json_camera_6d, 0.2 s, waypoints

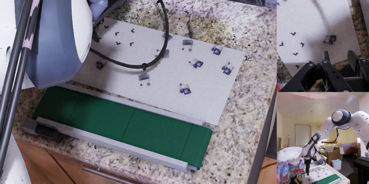R -114 -110 1019, 16 53 83, -68 67 -30, 39. Camera 863, -16 -52 -84
{"arm": {"position": [-0.114, -0.110, 1.019], "rotation": [0.714, 0.524, -0.465, -0.683, 0.668, -0.296], "gripper": 0.039}}

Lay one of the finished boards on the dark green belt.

{"arm": {"position": [-0.110, -0.114, 1.028], "rotation": [0.742, 0.495, -0.452, -0.651, 0.694, -0.308], "gripper": 0.039}}
